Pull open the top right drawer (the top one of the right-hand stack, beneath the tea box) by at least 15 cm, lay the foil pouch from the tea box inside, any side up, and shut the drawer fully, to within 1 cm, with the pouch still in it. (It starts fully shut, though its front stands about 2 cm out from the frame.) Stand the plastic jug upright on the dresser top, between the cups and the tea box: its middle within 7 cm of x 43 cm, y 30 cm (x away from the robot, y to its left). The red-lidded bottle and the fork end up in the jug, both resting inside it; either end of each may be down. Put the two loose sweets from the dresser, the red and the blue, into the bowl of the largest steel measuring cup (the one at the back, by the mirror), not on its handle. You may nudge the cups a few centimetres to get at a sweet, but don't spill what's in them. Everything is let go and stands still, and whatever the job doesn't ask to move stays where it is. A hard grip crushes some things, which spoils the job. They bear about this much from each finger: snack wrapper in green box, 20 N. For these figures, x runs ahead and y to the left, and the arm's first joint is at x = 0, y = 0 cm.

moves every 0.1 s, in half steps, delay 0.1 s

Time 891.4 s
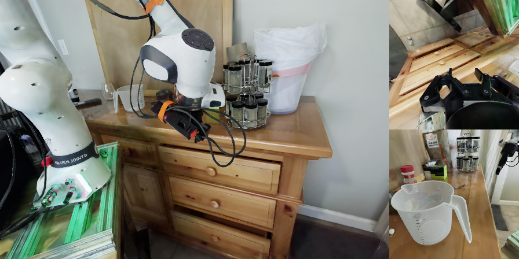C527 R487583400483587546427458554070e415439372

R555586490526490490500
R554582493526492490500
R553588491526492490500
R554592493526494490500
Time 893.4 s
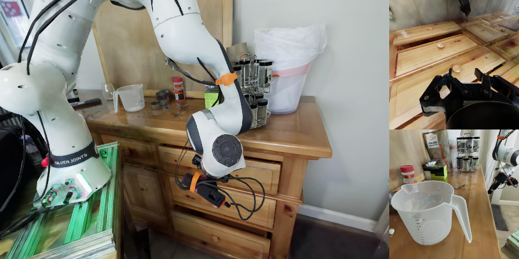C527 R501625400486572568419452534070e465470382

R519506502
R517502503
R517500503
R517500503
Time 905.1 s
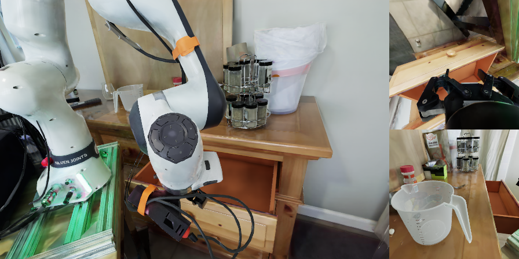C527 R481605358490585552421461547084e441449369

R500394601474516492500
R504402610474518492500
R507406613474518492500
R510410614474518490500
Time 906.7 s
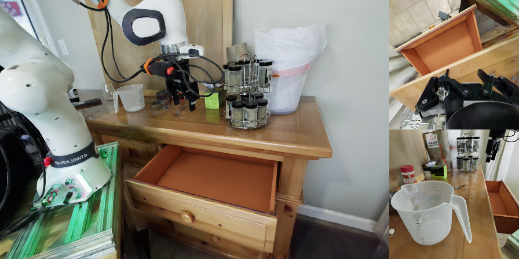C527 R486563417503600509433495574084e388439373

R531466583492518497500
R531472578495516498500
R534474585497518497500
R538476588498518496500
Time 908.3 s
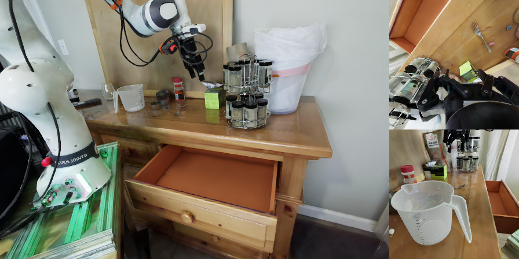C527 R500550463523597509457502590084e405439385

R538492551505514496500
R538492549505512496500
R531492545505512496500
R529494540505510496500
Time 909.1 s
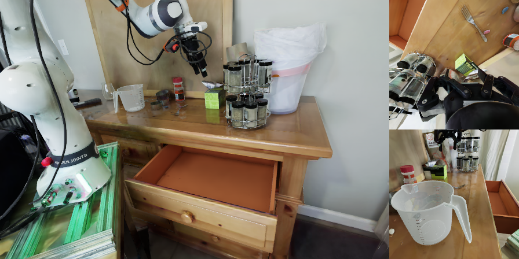C527 R504548472528596510464501593084e411440388

R524496529504508498500
R519498522504506498500
R518498516502506499500
R517498514
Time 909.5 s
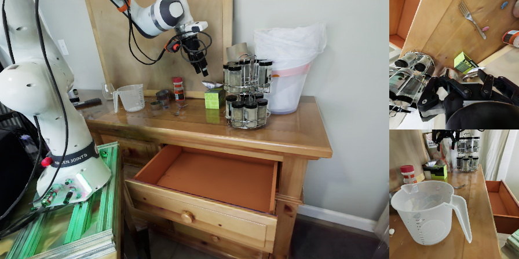C527 R505548475529595510465501594084e413440388

R517498512
R515498513
R513500509
R510500507
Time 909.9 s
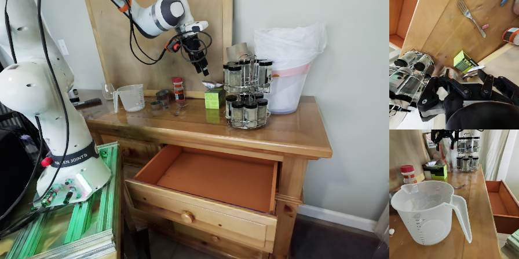C527 R506548476530595510466501594084e414440389

R505500502
hold
hold
R496498495
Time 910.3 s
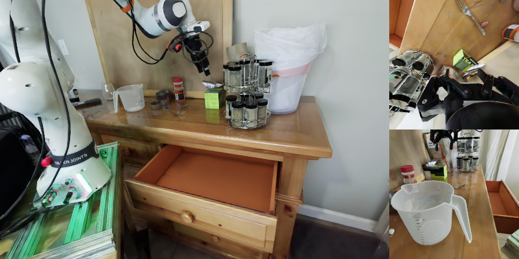C527 R508548477530595510467500594084e416441389

R496498495
R498498495
R498498496
R498498496
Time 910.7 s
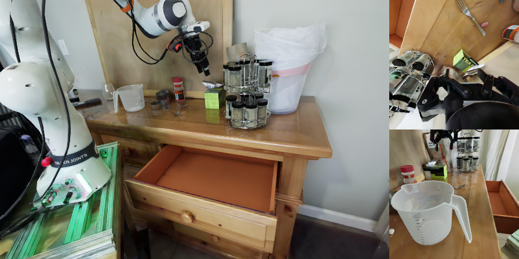C527 R507548477530595510467500594084e416441389

R498498496
R498498496
R499498498
R499498498
R499498498
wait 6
R502502504505514506500
R506504508508528514500
R509506516511538519500
R515506524513542525500
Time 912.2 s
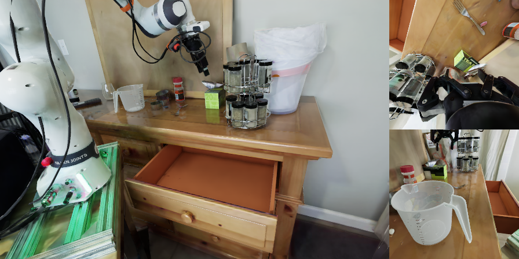C527 R507548476529595509475499597084e416441389

R519510531516544526500
R520516535517546527500
R521518537517546527500
R521518537517548527500
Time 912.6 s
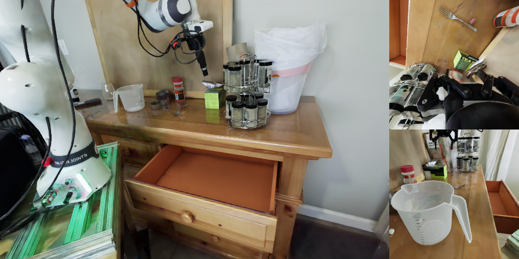C527 R508548477521597508497492600084e419442390

R522518538518548529500
R522516538518548529500
R521516537518546529500
R521516537517546527500
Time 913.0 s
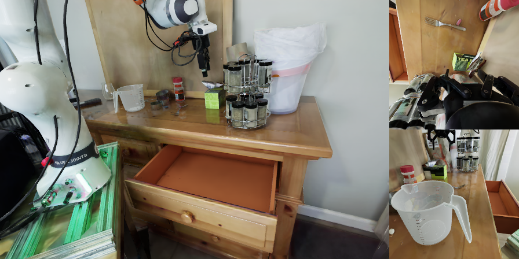C527 R510549480513599511522486597084e425444392

R521516537517548527500
R519516537517548527500
R519516537518548529500
R520514535516548530500
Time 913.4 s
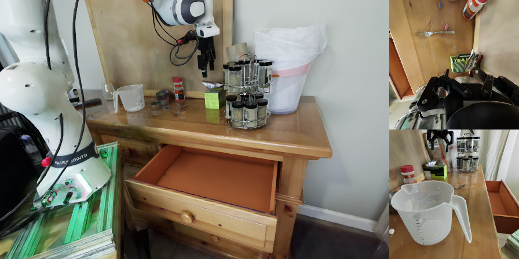C527 R512550483506599515543484589084e429445393

R518512529513534523500
R518512529512532521500
R516512530514534520500
R512512527513530518500
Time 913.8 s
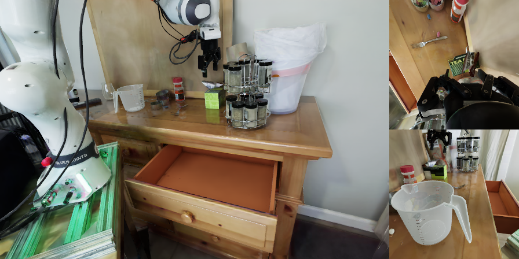C527 R513551485500598520563485576084e433447394

R517512527514532520500
R518512529514534522500
R519512527513530518500
R516512521509520516500
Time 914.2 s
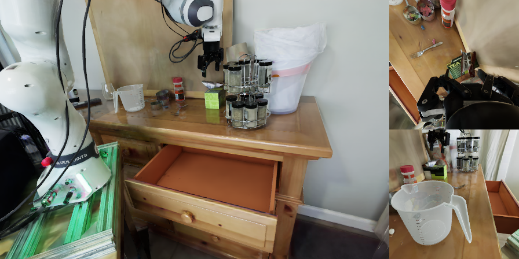C527 R514551488496597525575487565084e435448394

R513510518507512510500
R510508517506508508500
R509508516505506506500
R507506515505504506500
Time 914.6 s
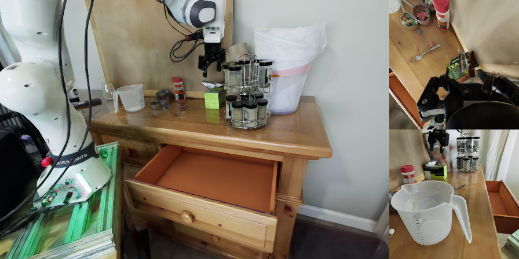C527 R515552488495596526579488561084e437449394

R508508512504502505500
R506506508
R502504505
hold
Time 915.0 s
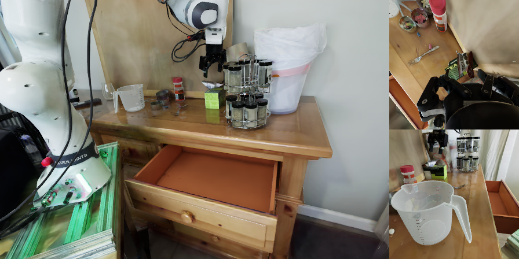C527 R516552490493596528580489558084e438450395

hold
R497498499
hold
R498498496
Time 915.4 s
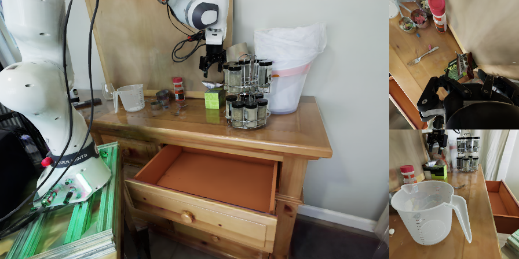C527 R516553491492596528580489559084e439450395

R500498496
R498498496
R498498496
R498498496
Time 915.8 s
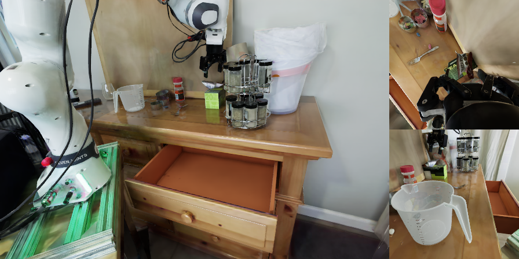C527 R516553490492596528580489559084e439450395

R498498496
R498498496
R497498497
R497498497
R497498497
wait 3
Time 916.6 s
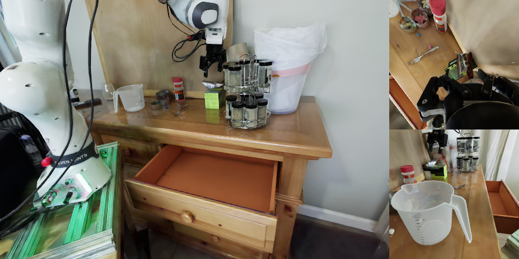C527 R516552490493596528580489559084e439450395

R498502496
R499502498
R499502498
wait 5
R504518514501502502500
R505536526502504504500
R507552534502506504500
R508562542502506504500
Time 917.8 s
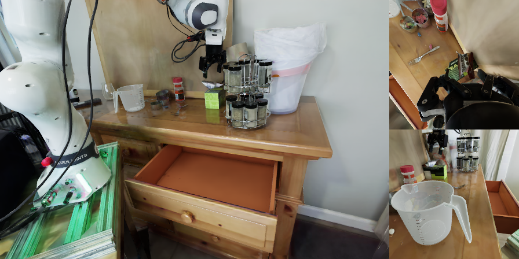C527 R515553490492596528580489559084e439450395

R509554540502506504500
R512550536
R515540533
R516534530
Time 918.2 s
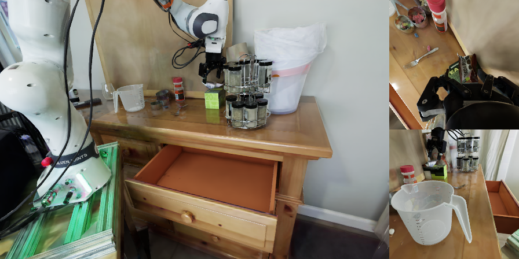C527 R514561493490595528580491559084e442453397

R516530530
R517524527
R516524526
R516524526
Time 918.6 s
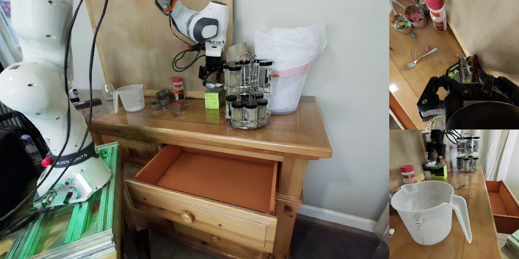C527 R514564494490595529581491559084e444454398

R516528526
R516528526
R515524524
R517518523
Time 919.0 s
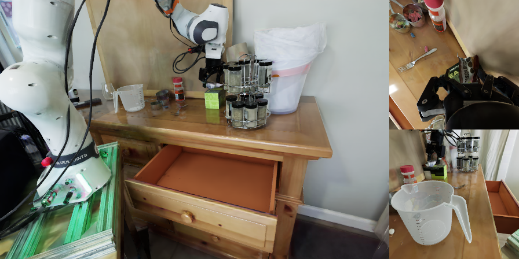C527 R513566495490595529581491558084e444455399

R516514521
R518512520
R517512519
R517512519
R515512518
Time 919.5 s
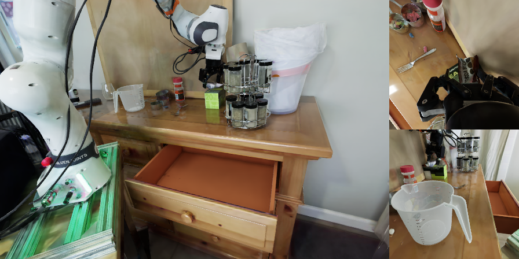C527 R514567495490595529581491558084e445455399

R512510512
R508506507
R505502502
hold
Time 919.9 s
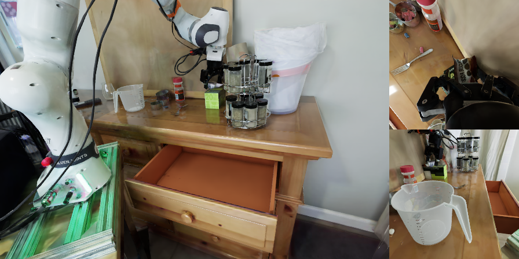C527 R515569498491595529582491557084e447457400

R499494498
R497494497
R497496497
R494496496
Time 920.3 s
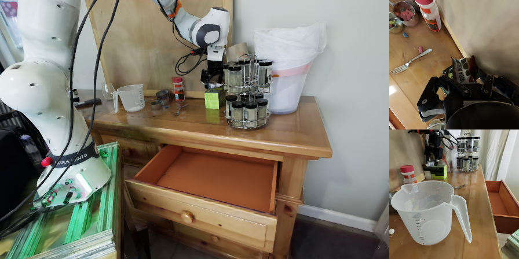C527 R516568498491595529582490557084e447458401

R496496495
R496496495
R496496495
R496496495
R496496495
R496498495
R494500496
R494502496
R494502496
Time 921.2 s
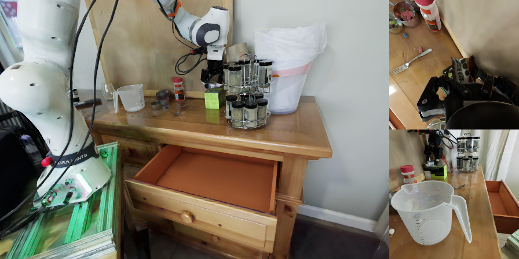C527 R516568498491595529582490557084e447458401

R494502496
R497500497
hold
hold
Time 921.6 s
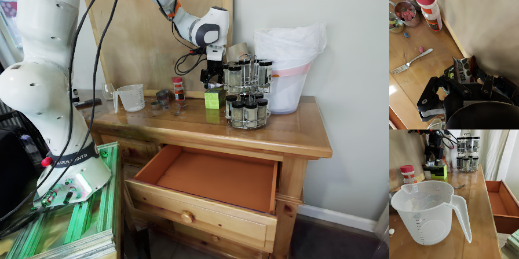C527 R516568498491595529581491557084e447457400

hold
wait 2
R499500494495494498487
R497500488489488494487
R498500486485486491490
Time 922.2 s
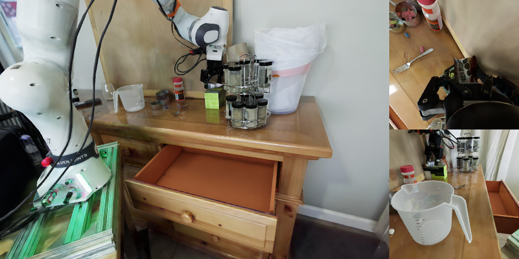C527 R515568497491596528581491558077e446457400

R498500486482482489500
R499500483479482488500
R502500486482484490500
R505498487479484488500
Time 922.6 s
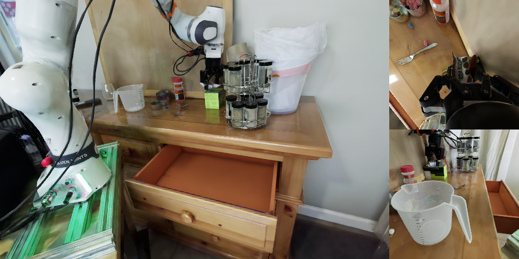C527 R514568494493598519575492566071e445456401

R507498486477482484500
R508496488474482481500
R507496490473482479500
R507494490472482477500
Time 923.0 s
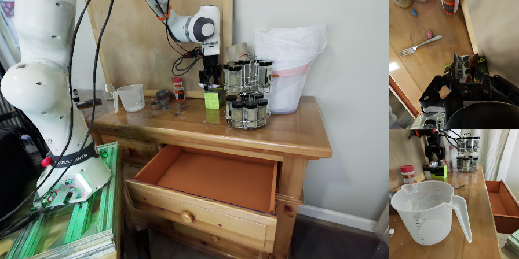C527 R513569491500600507568495573071e443456403

R509494491472482477500
R509494491472482477500
R509494491474482477500
R509496496481488482500
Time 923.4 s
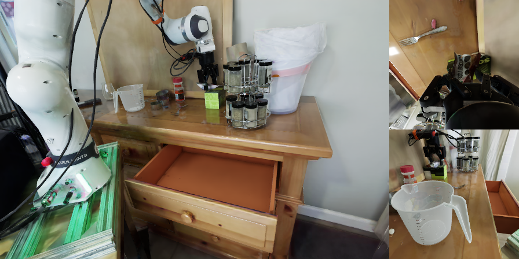C527 R513568489509599495561498579071e440455405

R509498500489494490500
R510498502495496494500
R510498502
R510500502
